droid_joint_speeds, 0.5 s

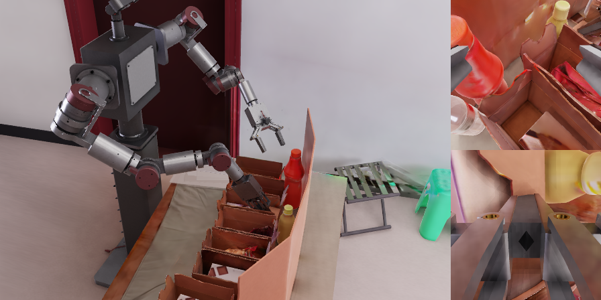R joints 148 -91 -109 -41 9 62 -61, 599 -132 148, 55 13 -82, 83 1 56, 0. L joints 45 82 -41 -89 -15 65 -34, 549 94 302, 60 -47 -65, -61 -79 1, 82. Camera 903 -1478 1393, -28 78 -56, 94 34 0

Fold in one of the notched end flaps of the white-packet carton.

[0.02, 0.02, 0.05, -0.30, 0.00, 0.32, 0.00, 1.00, 0.00, 0.00, 0.00, 0.00, 0.00, 0.00, 0.00, 0.00]
